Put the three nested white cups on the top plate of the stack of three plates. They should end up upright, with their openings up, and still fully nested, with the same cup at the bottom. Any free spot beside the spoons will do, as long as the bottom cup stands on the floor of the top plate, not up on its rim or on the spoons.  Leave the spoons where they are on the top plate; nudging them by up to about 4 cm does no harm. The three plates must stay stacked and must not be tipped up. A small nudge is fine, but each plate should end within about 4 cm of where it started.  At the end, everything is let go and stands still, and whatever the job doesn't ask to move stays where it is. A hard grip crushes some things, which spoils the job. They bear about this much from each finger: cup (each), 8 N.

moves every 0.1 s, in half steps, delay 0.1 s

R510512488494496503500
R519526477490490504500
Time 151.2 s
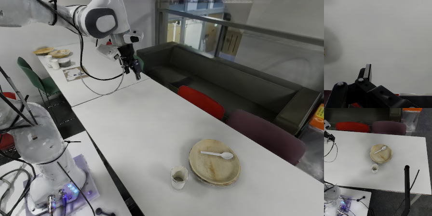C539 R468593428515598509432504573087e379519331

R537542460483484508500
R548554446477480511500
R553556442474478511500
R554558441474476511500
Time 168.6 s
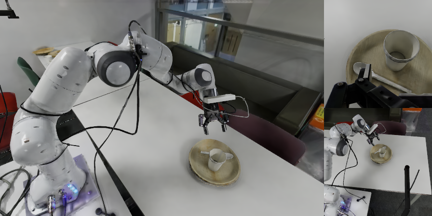C539 R570645384517570431402502478087e459553379

R479492501501504507500
R484492501
R492492500
R496496498
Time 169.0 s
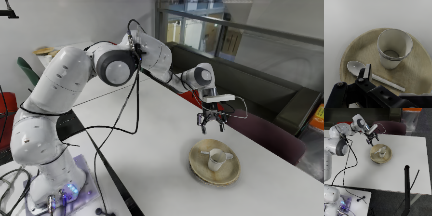C539 R567645385514571431402499480087e459552379

hold
hold
hold
hold
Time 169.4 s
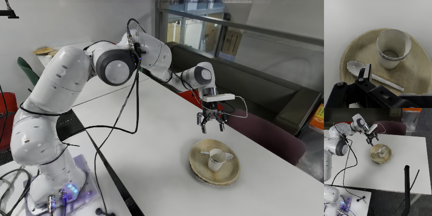C539 R567644385513571431402499480087e459552379

hold
hold
hold
hold
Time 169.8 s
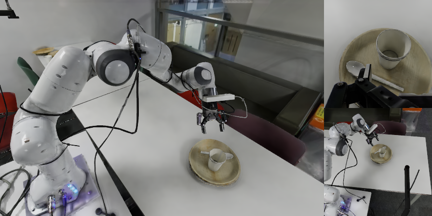C539 R566644385513571431402498480087e459552379

hold
hold
hold
hold
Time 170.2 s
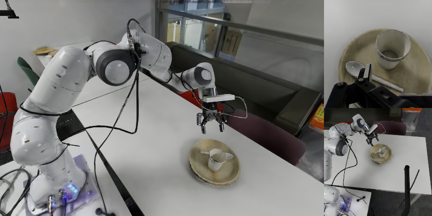C539 R566644384513571431402498480087e459552379

hold
hold
hold
hold
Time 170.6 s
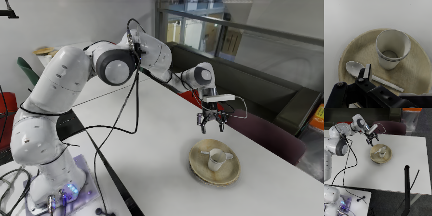C539 R566644384513571431402498480087e459552379

done
